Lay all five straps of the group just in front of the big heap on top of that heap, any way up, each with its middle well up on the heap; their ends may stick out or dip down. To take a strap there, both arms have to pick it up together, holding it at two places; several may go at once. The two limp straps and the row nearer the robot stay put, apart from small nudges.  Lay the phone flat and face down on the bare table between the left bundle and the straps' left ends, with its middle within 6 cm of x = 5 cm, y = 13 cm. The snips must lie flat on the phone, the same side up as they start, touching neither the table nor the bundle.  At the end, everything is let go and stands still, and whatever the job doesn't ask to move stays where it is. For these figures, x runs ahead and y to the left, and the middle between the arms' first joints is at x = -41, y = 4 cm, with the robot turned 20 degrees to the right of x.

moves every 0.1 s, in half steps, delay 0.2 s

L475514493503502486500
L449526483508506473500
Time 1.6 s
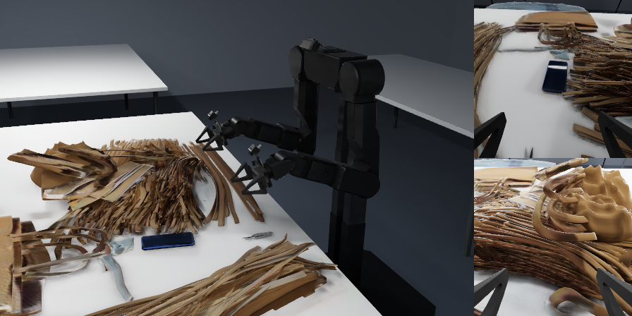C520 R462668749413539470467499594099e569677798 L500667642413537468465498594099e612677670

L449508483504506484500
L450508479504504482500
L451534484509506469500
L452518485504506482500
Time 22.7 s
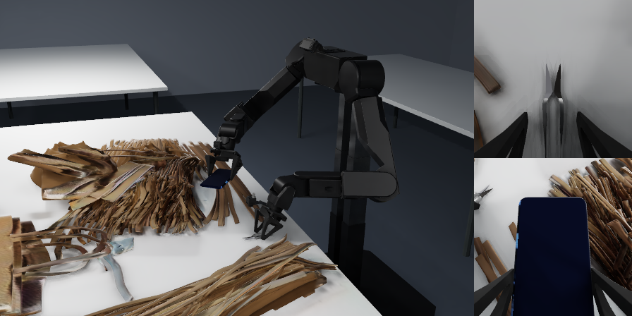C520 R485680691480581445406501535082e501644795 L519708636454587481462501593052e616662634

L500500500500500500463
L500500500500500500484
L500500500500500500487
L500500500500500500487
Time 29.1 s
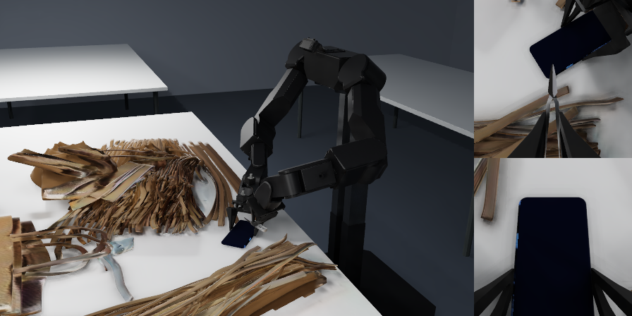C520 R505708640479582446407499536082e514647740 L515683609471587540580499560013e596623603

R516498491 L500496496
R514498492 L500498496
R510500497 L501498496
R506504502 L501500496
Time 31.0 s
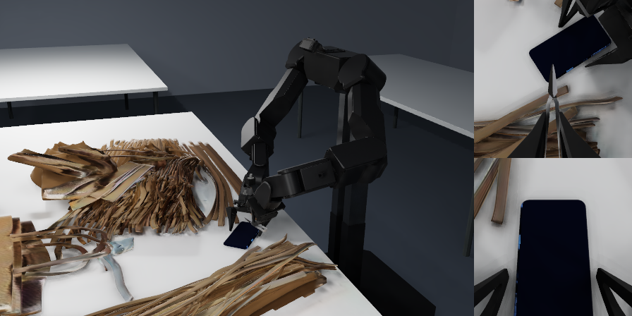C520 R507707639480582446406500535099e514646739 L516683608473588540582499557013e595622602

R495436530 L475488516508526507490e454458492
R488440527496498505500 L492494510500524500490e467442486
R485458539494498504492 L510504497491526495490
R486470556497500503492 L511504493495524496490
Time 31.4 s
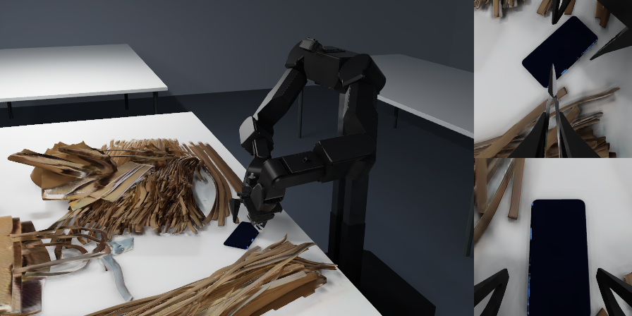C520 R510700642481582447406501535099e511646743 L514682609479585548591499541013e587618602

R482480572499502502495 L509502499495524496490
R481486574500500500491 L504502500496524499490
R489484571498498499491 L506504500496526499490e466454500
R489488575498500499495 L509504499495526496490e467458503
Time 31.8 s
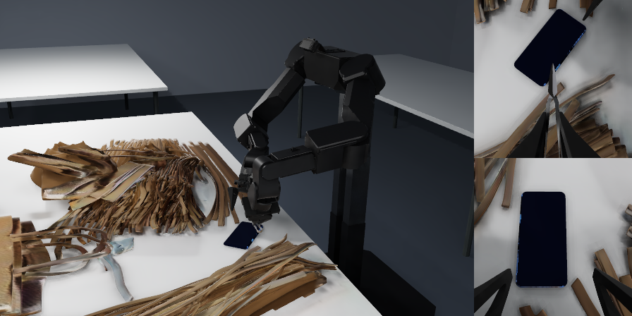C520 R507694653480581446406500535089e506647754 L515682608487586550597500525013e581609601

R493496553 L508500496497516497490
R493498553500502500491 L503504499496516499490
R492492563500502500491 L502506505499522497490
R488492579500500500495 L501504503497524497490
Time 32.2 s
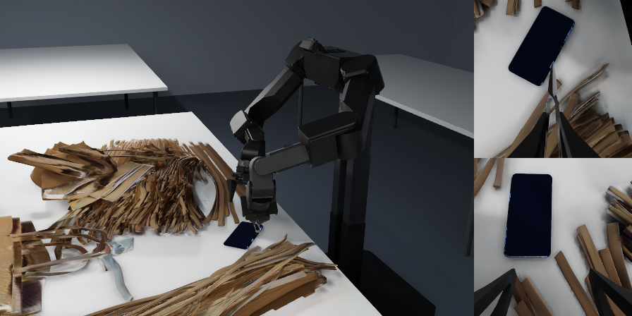C520 R505692665480581445406499534080e502647767 L516682608495586550599500511013e576602601

R484498560 L495502507498516499490
R486496555501500498491e502506558 L490512528498506499490
R491492559501496498491e504502563 L485520548
R484496579503500499500 L477522575504506501490
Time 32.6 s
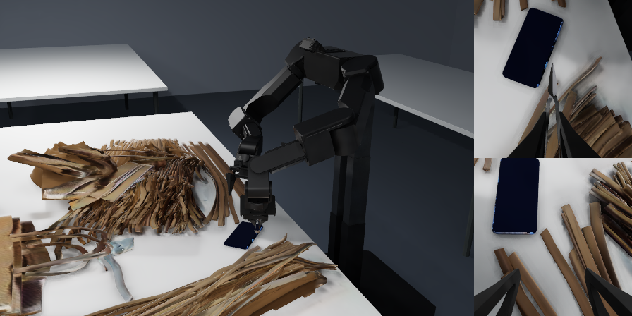C520 R503691677480582446406499533070e501646779 L516682607501587549600499500013e573600602

R479502563 L485522563504508500490
R485498552505498498493 L487520559506504500490
R492496557508490496493 L486520556
R475494578508492501500 L483526570e480524514
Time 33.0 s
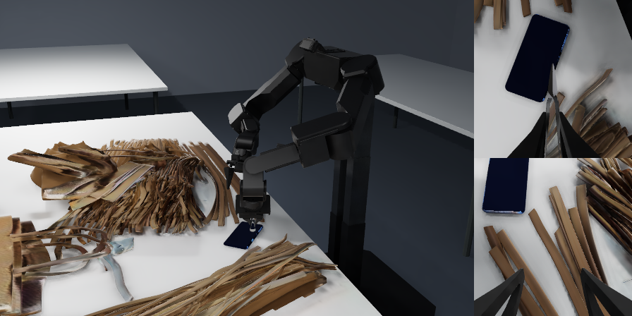C520 R500690689481583447405498531062e500645791 L513685616501588548600500499013e571604603

R466496562506500502500 L486520561504506500490e478512513
R467488550508496503493 L492522546499508497490
R475486550508488501493 L489524547
R461486571511488504500e493460559 L483526564
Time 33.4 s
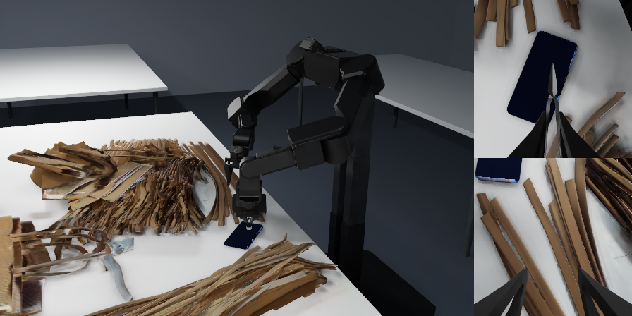C520 R500692701487587452403499525055e500640802 L510689625501587549600499500013e569607605

R463498561511496504500 L490524556504504500490
R467494550508496501494 L495528543
R474494554511486498494 L497536531
R452494578518488504500 L498550533e479520518
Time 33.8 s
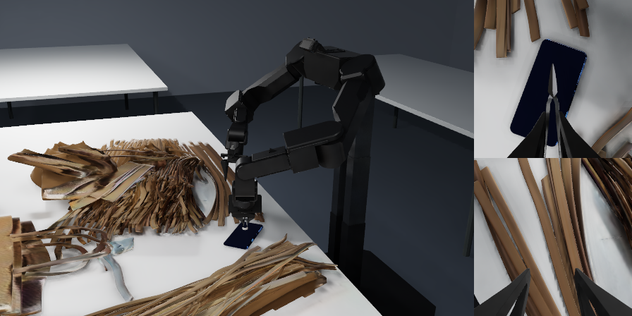C520 R497691712491590457401498516048e498634810 L507693632501588548600500499013e566612607

R452498561513498505500 L500538530e477512515
R465504555512496502494 L507532509498502495490
R473506562515486499494 L499522502
R457502582518488502500 L502528501
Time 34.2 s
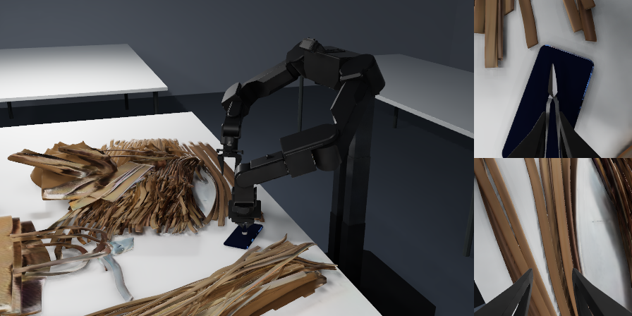C520 R493690722495593463400498506042e497627817 L507700637501587549600500498013e564614609

R453502564516498504500 L502522507
R463504559515496501494 L505522508
R471504562515488501494e504476525 L506522507
R458502580518490502500e507470533 L509524505
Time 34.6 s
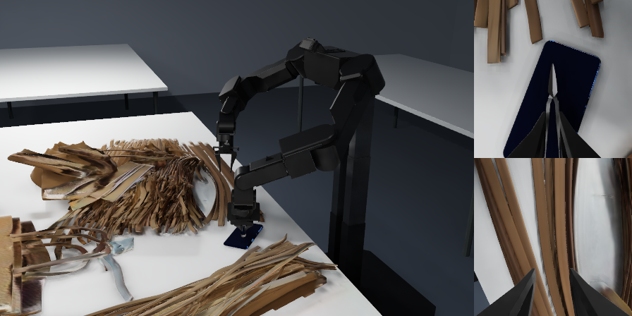C520 R489691733499596471400498496037e497621822 L506701636500587550600501499013e563615610

R458500561514498503500 L508520507
R455500554511498504495 L508516507
R463504559512490502495 L506514507
R457508571514494503500 L505514508
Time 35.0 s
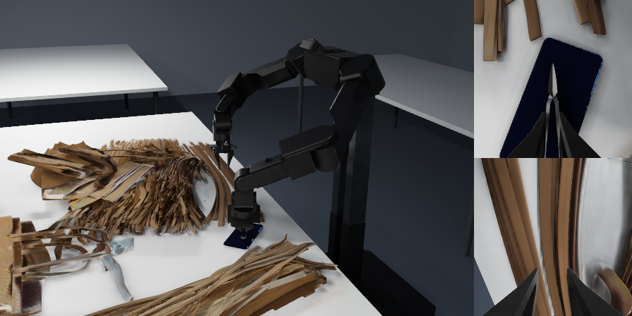C520 R487692745503598481401500485031e498617826 L506703636500587550600500500013e563616611

R464506553509500503500 L504510508
R473516533505502504500 L501504503
R481524523
R483530528
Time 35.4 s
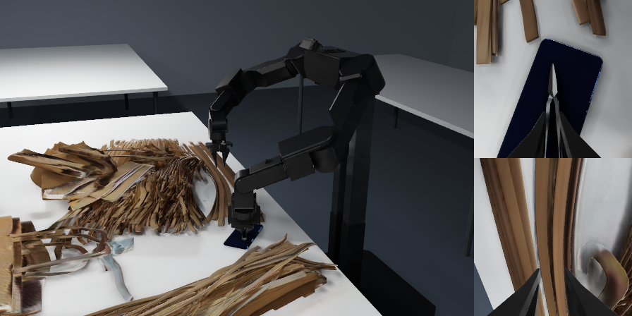C520 R482693753503599487402501479027e498614828 L507704637501587549600499499013e562616611

R486526527504504500500
R493524525505504498500
R497526520
R497524514
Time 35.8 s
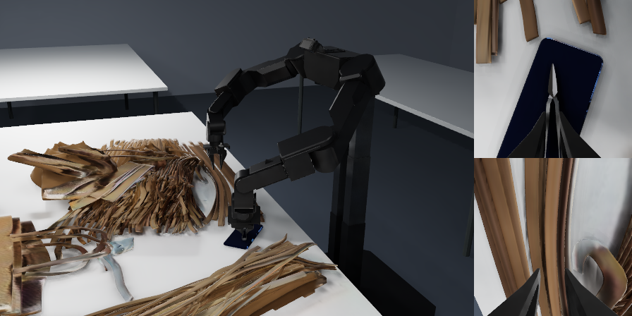C520 R479696756502599487402499479027e498614828 L507704637501587549600499499013e562616611

R500526513
R500526513
R501526509
R502520505
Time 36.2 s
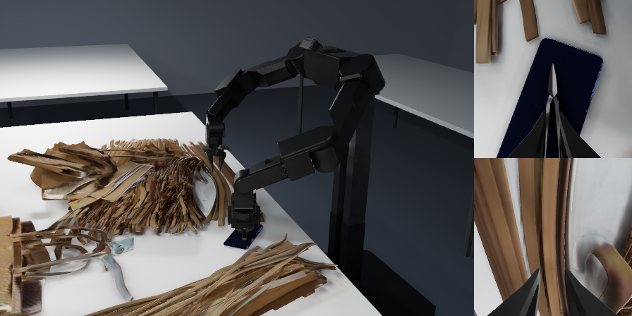C520 R479699758502599487402499480027e498615828 L507704637501587549600499499013e562616611

R504514501
R504510501
R504510501
R502508501
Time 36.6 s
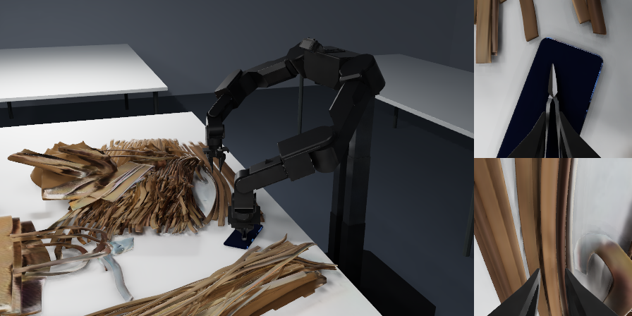C520 R478701758502599488402500481027e498615828 L507704637501587549600499499013e562616611

R500504500
hold
hold
hold
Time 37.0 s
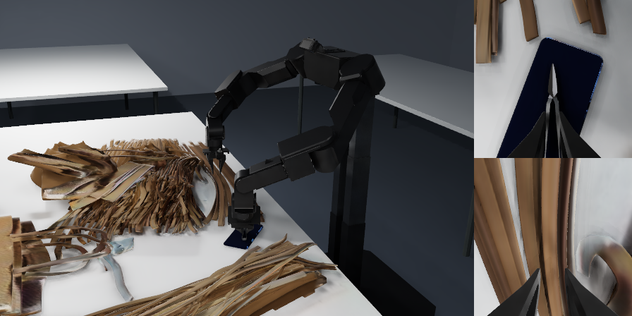C520 R479702758503599488402500481027e498616828 L507704637501587549600499499013e562616611

R505502498500498500500 L500500500500500500533
R510502497500496500500 L500500500500500500533
R510508495 L500486500500500500526
R507512494 L500472500500500500507
R504510495 L482454521
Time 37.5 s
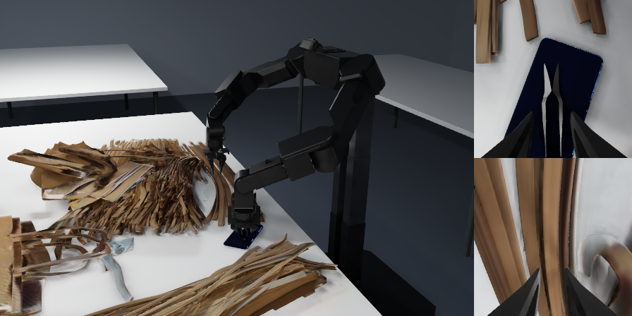C520 R479703759502599489402500480027e498616827 L507705637502587549600499499042e562616611

R501506498 L463440537500500504500
L461448530502502507500
R500504500 L458466538491504507500
R500506500 L464484540477502504500
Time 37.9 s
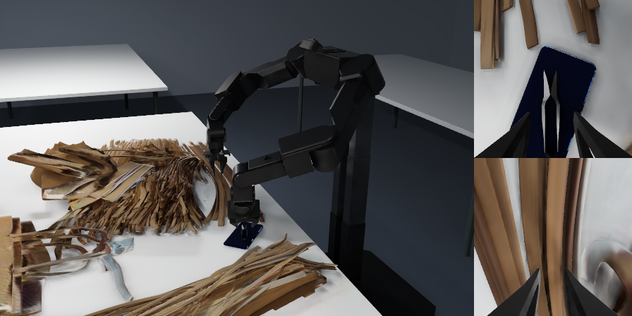C520 R480704758503599488402500479027e498617827 L506700639503588547600497499045e562616611

R500506500 L457486559476502506500e473510522
R501504498 L464496562475504504500e465508525
R498504499 L472502541466506500500
R501504498 L462490546473502505500
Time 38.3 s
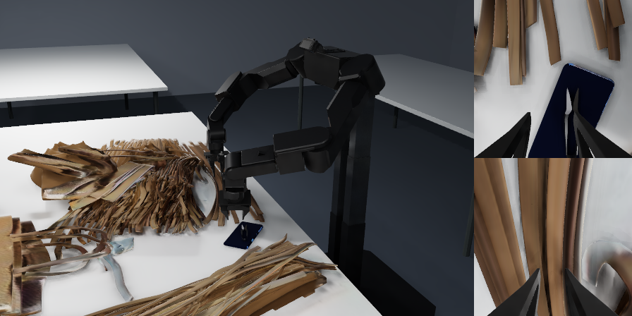C520 R480705758503599488402500479027e498618827 L499698646502595530600498500045e558618614

R500504500 L459494547471502504500
R500506500 L466494551471502502500e450492537
R502506501 L470504546471504502500e449492541
R502506501 L470504534471506502500
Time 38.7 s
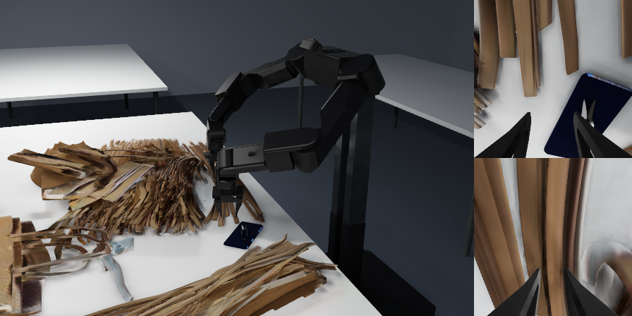C520 R480705758503599488402500479027e498618826 L493699653502600505600498500045e551620621

R502506501 L473514533489502502500
R502508501 L481524523
R502508501 L489526500
R502508501 L496522499496498499500
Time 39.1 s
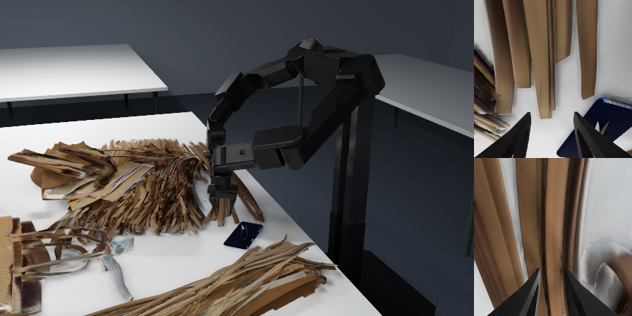C520 R480705758502599488402500479027e498618826 L488702661500600491600500497045e543621629

R504506501 L501522503
R504506501 L500518506
R504506501 L499516502
R504506501 L501512498
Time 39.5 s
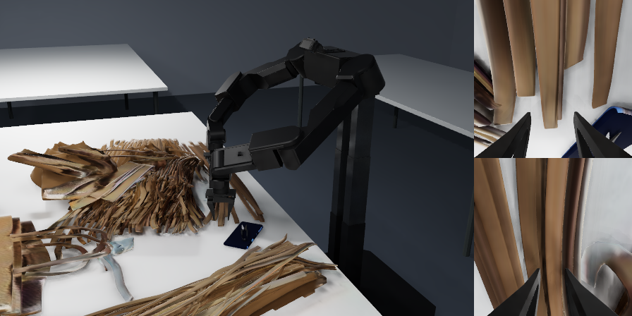C520 R480705758502599488402500478027e498618826 L487706660500599489600500498045e541623631

R504506501 L501512503
R504506501 L500514504
R504506501 L500512504
R504506501 L501510503
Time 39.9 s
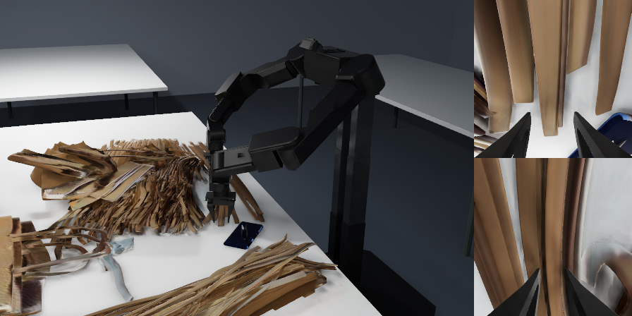C520 R480705758502599488402500478027e498618826 L487708660500599489600500498045e541623632

R504506501 L499508502
R504506501 L501508503
R504506501 L501508503
R504506501 L501508503
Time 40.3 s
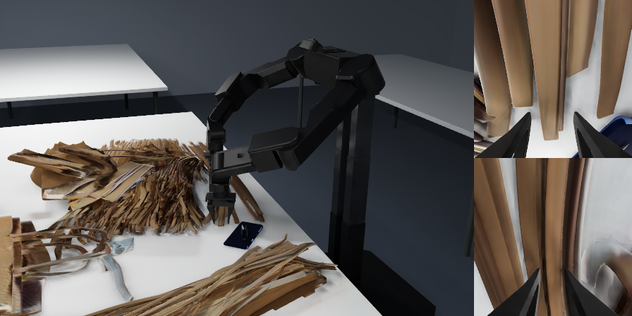C520 R480705758502599488402500478027e498618826 L487709660500599489600500497045e541624633

R504506501 L501508503
R504506501 L501508503
R504506501 L501508503
R504506501 L501508503
R504506501 L501508503
R504506501 L501508503
R504506501 L501508503
R504506501 L501508503
R504506501 L501508503
R504504501 L502508501
R502504501 L501508503
R502504501501500498526 L501508503
R502504501500500500526 L501508503
R500504500502502501515 L501508503
L501508503
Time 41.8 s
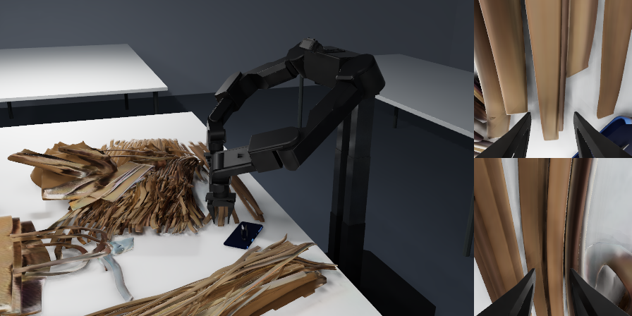C520 R480706758503599488402500478044e498618826 L487709660500599489600500497045e541624633

L501508503
L501508503
R500498500500500500475 L501508503
R502498501500500500475 L501508503
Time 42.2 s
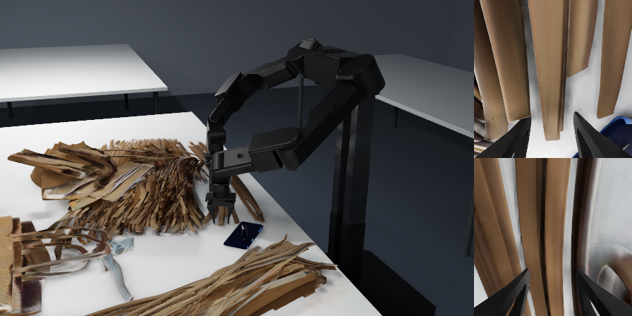C520 R480706758503599489402500478051e498618826 L487709660500599489600500497045e541624633

R501496498498500499486 L501508503
L501508503
L501508503
L501508503
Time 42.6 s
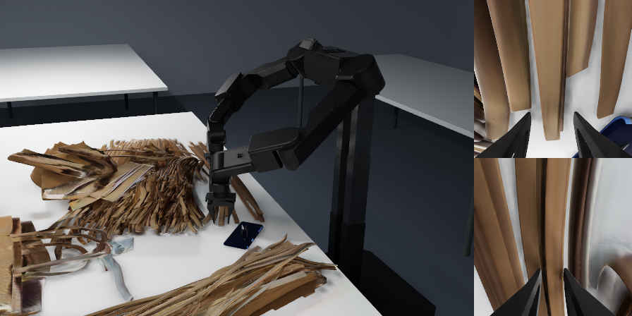C520 R480706758503599489402500479025e498618826 L487709660500599489600500497045e541624633

L501508503
L501508503
L502508501
L501508503
L501508503
L501508503
L501508503
L501508503
L501508503
L501508503
L501508503
L501508503
L501508503
R500502500 L501508503
R498506499 L501508503
R497510501 L501508503
R496512505 L501508503
R496514505 L502508501
R499516504 L501508503
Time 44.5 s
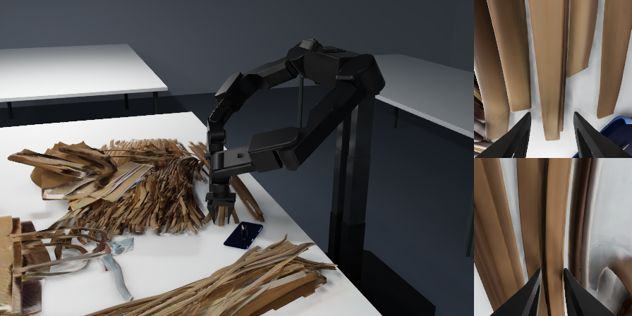C520 R480706757503599487402500478025e498618826 L487709660500599489600500497045e541624633

R501516503 L502508501
R502516501 L501508503
R502514501 L501508503
R502512501 L501508503
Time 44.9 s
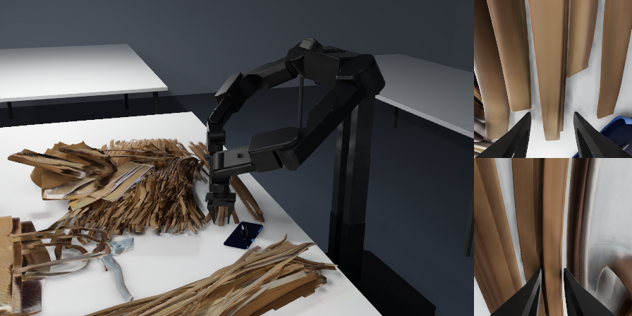C520 R479707758502599487402500479025e498618826 L487709660500599489600500497045e541624633

R504512501 L501508503
R502512501 L501508503
R504512501 L501508503
R503510503 L501508503
